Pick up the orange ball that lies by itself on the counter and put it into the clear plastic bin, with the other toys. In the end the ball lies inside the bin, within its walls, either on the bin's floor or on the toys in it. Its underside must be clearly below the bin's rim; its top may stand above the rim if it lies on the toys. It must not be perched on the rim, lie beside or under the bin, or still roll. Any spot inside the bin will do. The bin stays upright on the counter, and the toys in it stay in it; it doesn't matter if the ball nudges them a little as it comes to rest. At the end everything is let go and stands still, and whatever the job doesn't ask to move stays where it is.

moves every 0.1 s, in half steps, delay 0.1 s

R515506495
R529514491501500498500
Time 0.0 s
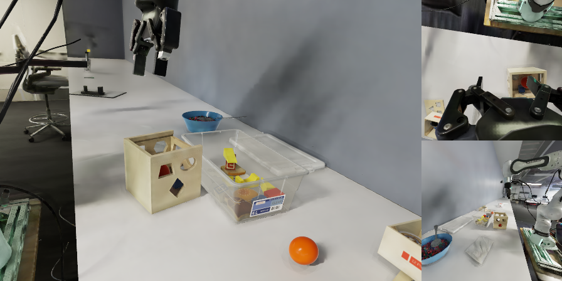C520 R473523382490597478443512581088e366458364

R558526481504502498500
R582536472507502495500
R606546462508502497500
R624550456510502495500
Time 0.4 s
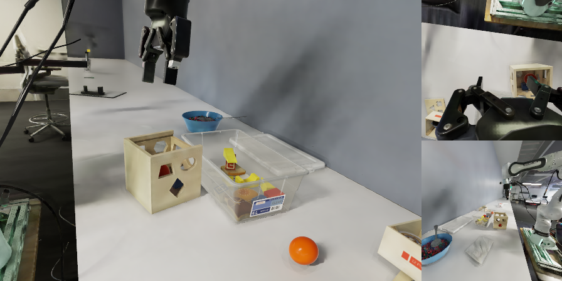C520 R481528379491598481444511582088e371457365

R635554455510502495500
R640556456511502496500
R639558461511502496500
R640558462513502498500
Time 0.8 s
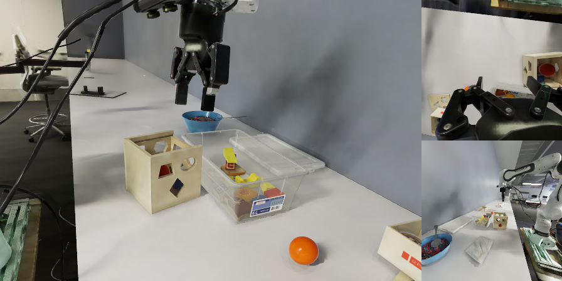C520 R496536373494599484446510583088e382456367

R640560462511502496500
R642560463511502496500
R642564460512502495500
R642566460512500495500
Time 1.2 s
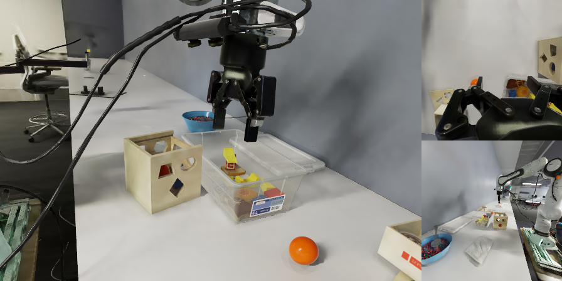C520 R514545367495599490448506585088e399458371

R640570459512500495500
R639574461510500495500
R636580461510502495500
R635586462511502493500
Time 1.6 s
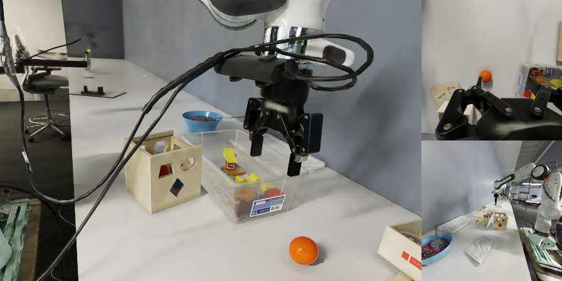C520 R532556361498600496449503586088e416464373

R619584468510500495500
R604582470507500495500
R581570479
R562558489
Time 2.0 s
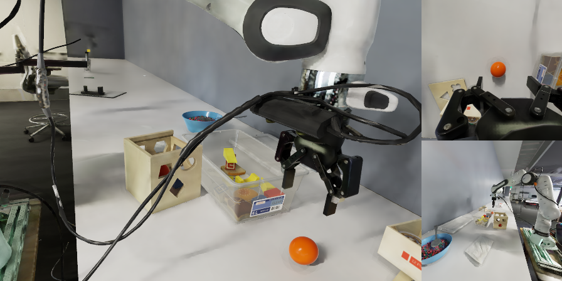C520 R547571356499600499451500587088e431473374

R542540497
R530526499
R523510501
R518502500
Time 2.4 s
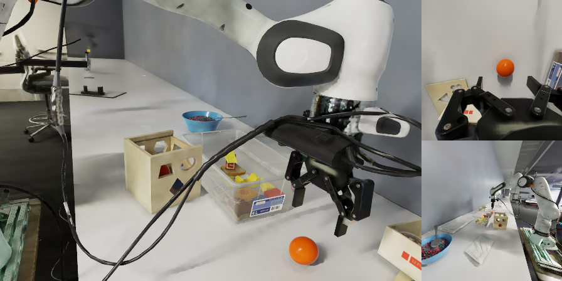C520 R550577355499600499450501587088e436477374

R516498500
R514498502
R514500502
R512500502
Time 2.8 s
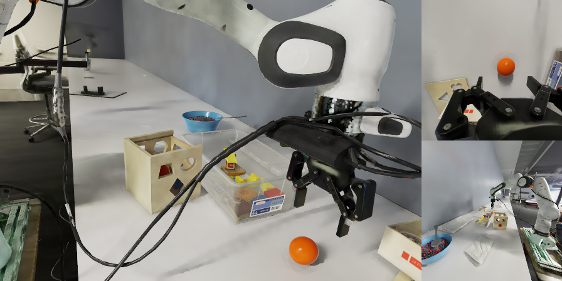C520 R551576355499600499450500587088e437478374

R508502499
R506502500
hold
hold
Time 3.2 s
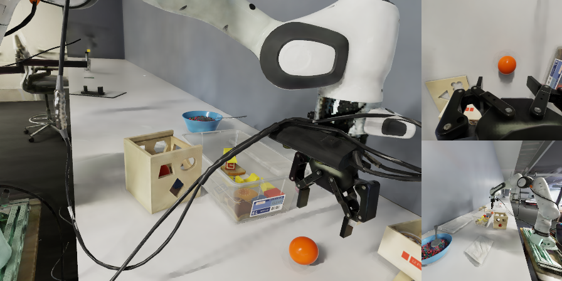C520 R553577355500600500450500586088e437478373

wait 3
R486520507
R474540515
R470562517
R467576517
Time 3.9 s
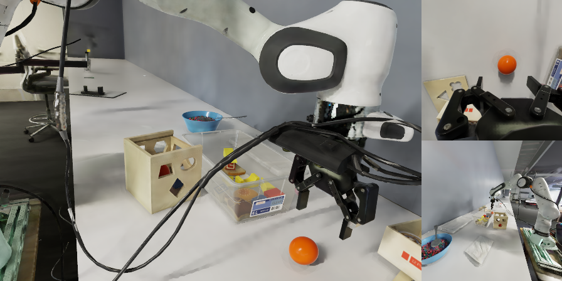C520 R552579356501600501449500586088e438479374

R471578512
R477574509
R482558506
R485544505
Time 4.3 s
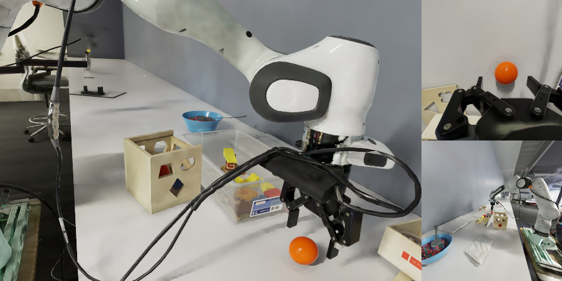C520 R550590357500600501449500586088e439480374

R486528504
R486516504
R486508504
R486504504
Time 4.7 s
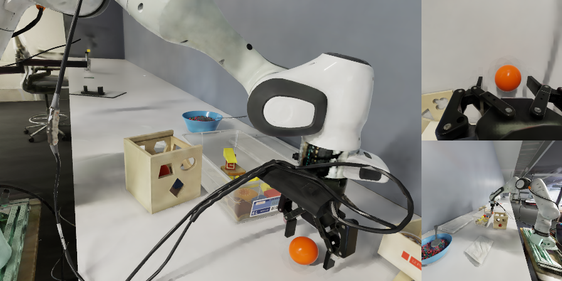C520 R550595357500600500450500586088e441481374

R486502504
R486502504
R486502504
R489498504
R490494502
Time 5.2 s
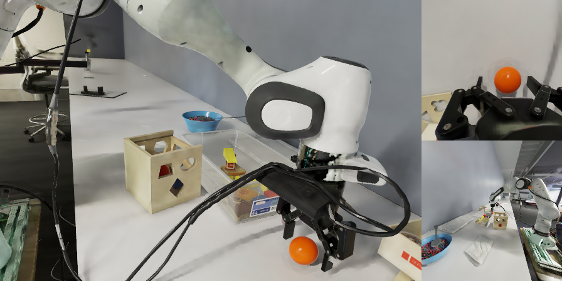C520 R549596357500600500450500586088e441481375

R493492502
R496492499
R497494497
hold
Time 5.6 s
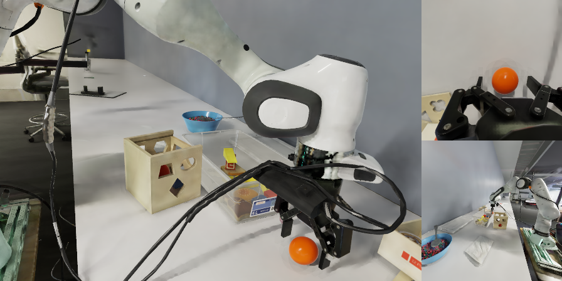C520 R548595358501600501450500586088e440480375

hold
hold
hold
hold
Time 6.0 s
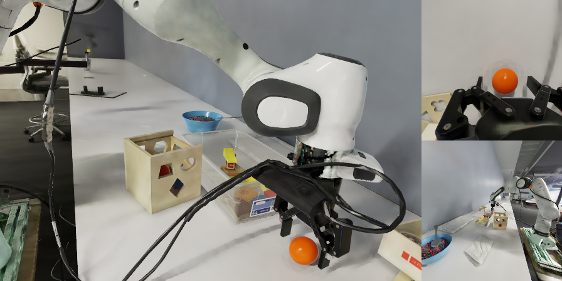C520 R548595358500600501450500586088e439480375

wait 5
R503504500500500500460
R503504500500500500460
R503504500500500500460
R503504500500500500460
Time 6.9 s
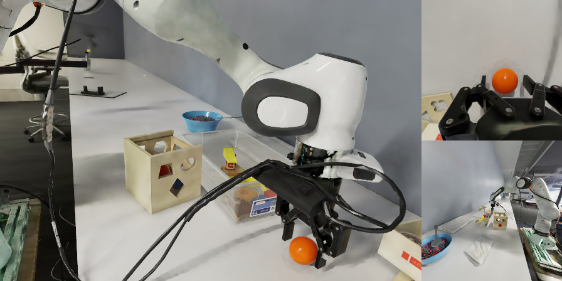C520 R548595358500600501450500586067e439480375

R503504500500500500460
R503502500500500500460
R503502500500500500460
R503502500500500500460
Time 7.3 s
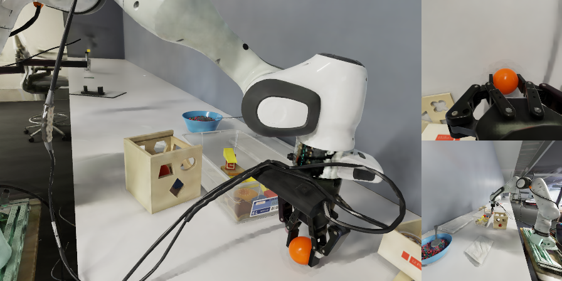C520 R548595358500600501450500586050e440480375

R503502500500500500460
hold
R503484500
R503468500
R502436501
R499404502
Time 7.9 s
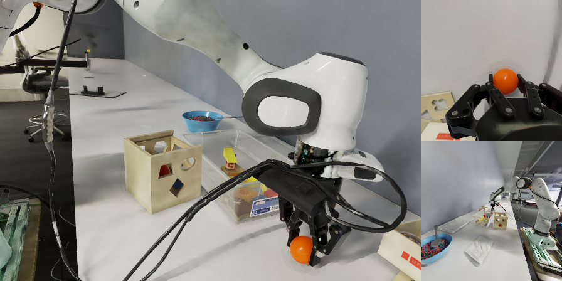C520 R549594358501600500450500586050e439479375

R489370509
R480346514
R469338527
R459340536496504505490
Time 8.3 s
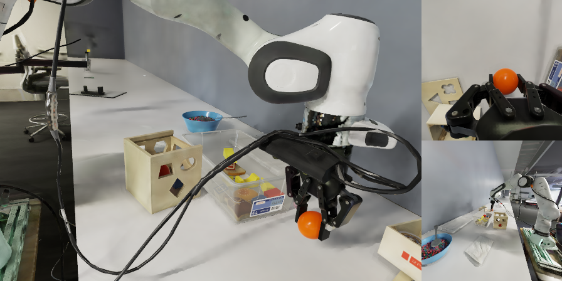C520 R550579360502600502449499586050e435476375

R446358557495508506490
R436378575495510506490
R425414594493510505490
R418444606493508505490
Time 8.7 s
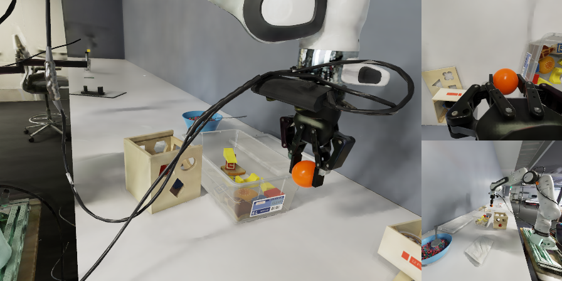C520 R546559370502600503450499586050e427470376

R407472612495508503490
R400486614495508503490
R398490613495510503490
R402490611494510500490
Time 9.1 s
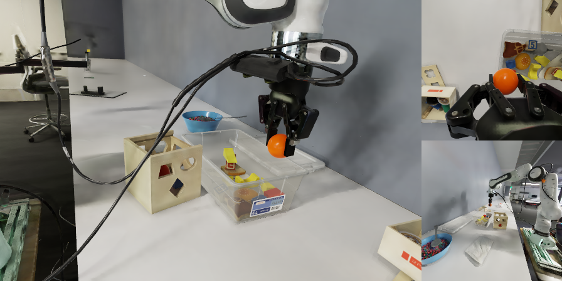C520 R535555392499600503451498587050e418465379

R405490611494510498490
R409492609494510498490
R411496608494508498490
R412500606495508496490
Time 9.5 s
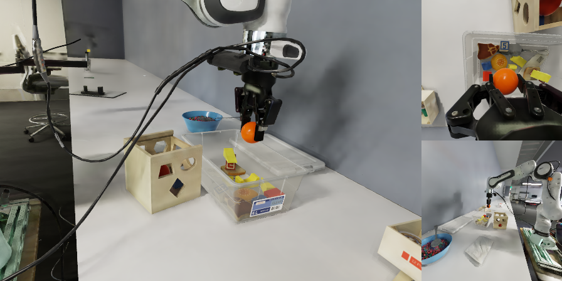C520 R524555412498600503454497589050e412462381

R421506593494508495490
R430510579494508495490
R442512556494508495490
R455512538494506495490
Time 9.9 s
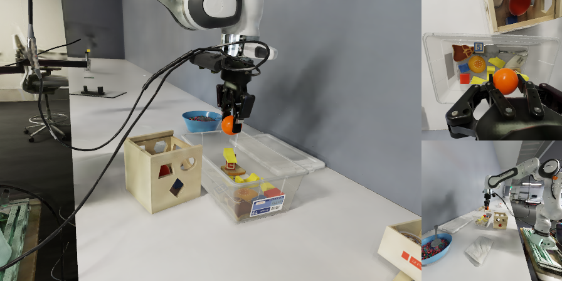C520 R515558429498600503455497589050e408461383

R467508517494506495490
R475502505494506495490
R482496493495506496490
R486492488495504496490
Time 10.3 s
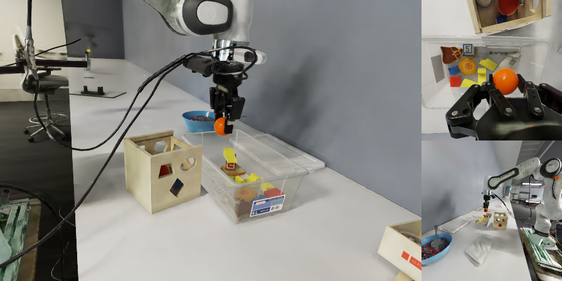C520 R512561433498600503456497590050e407461384

R488490487495504496490
R488490487495504496490
R488490487495504496490
R488490487495504496490
R489490488495504496490
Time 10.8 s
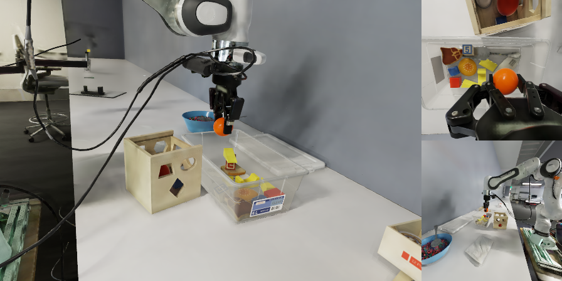C520 R512560433499600502456498590050e407461384

R491490492
R494494495
R498498496
hold
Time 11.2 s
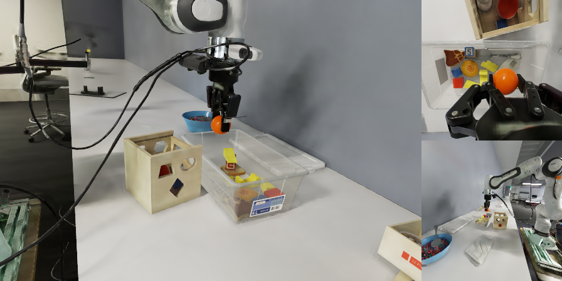C520 R510559432500600500457500590050e405460382

R504504498
R504504501
R504502501
R503502503
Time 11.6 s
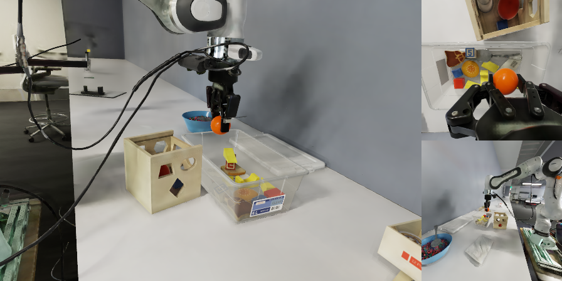C520 R510559431500600500458500591050e405460383

R503502503
R503502503
R504502501
R504502501
R502526510
R500552518
R496574523
R493588520
R493592515
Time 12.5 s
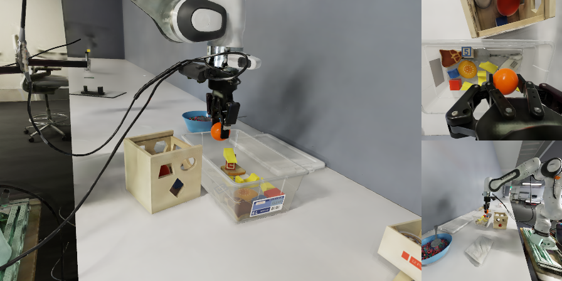C520 R510566433501600500457500590050e407461384

R494590510
R494588508
R495586506
R495578506
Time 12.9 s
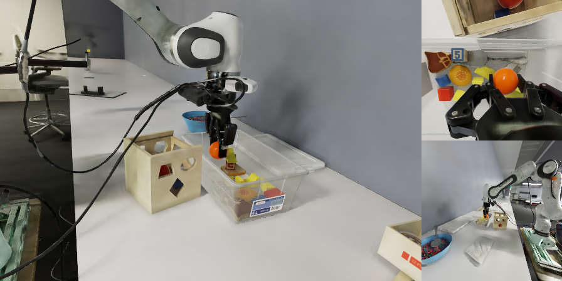C520 R510580435500600500457500590050e412463387

R496570505
R496554505
R496540505
R496526505500504500523
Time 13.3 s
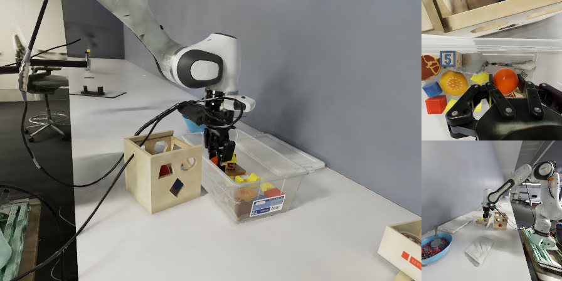C520 R510591435500600500457500590050e416466389

R495516503500504500523
R495506503500504500523
R495502503502502501515
R495500503502502501507
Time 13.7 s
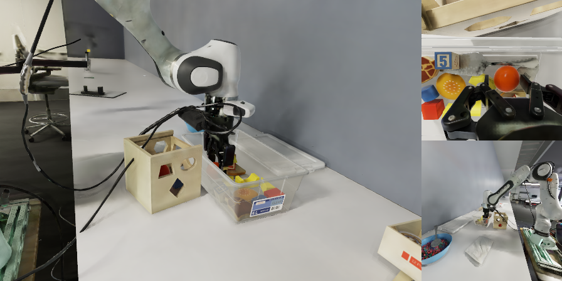C520 R510593435500600500457500590069e417467390

R495500503
R495482503
R495464503
R495422503502502501515
R493384502502502501515
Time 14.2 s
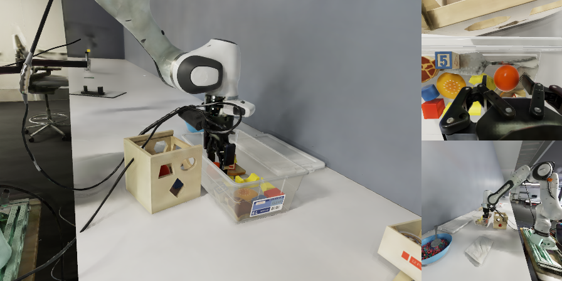C520 R510591435501600500458500591075e416466389

R492356501500500503513
R488344498
R487344497
R487348497
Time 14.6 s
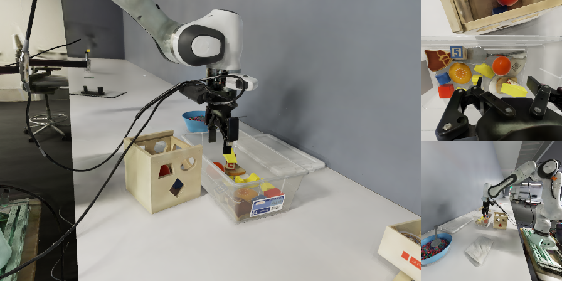C520 R511571436502600501458500591088e409462386

R488394498
R491438498
R491476498
R493496499
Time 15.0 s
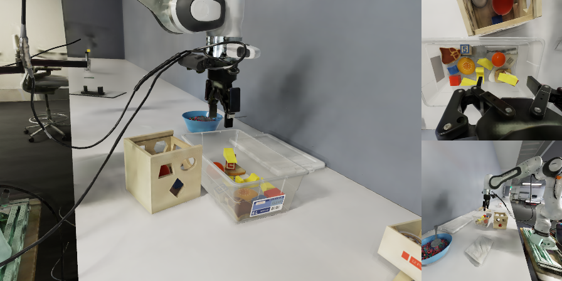C520 R510558435502600501458500591088e405460383

R496498499
hold
R504496501
R506498500
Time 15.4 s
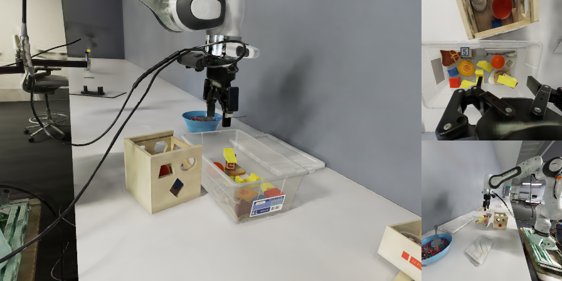C520 R509558435500600500457500591088e405460383

R504500498
hold
hold
hold
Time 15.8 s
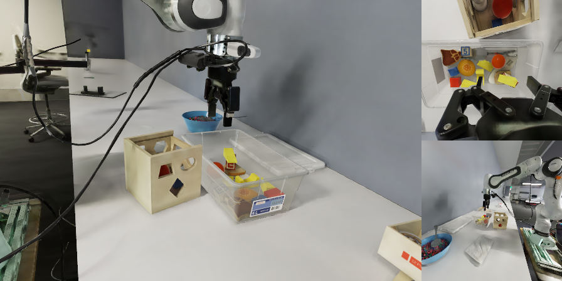C520 R509558435500600500458500591088e405460383

hold
hold
hold
hold
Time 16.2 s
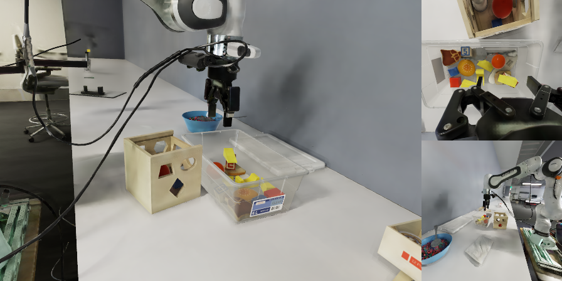C520 R509558435500600500458500591088e405460383

hold
hold
hold
hold
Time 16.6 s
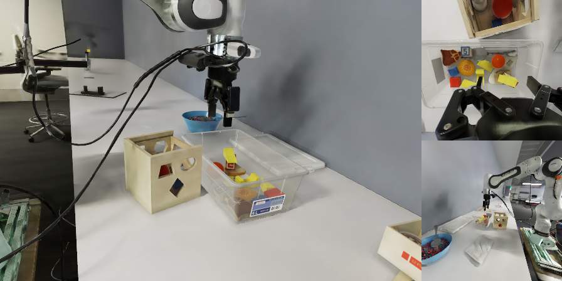C520 R509558435500600500458500591088e405460383

hold
hold
hold
hold
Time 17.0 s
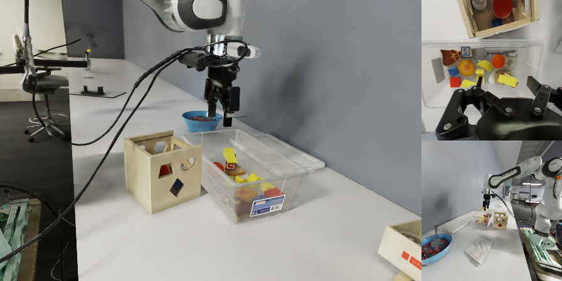C520 R509558435500600500458500591088e405460383

done
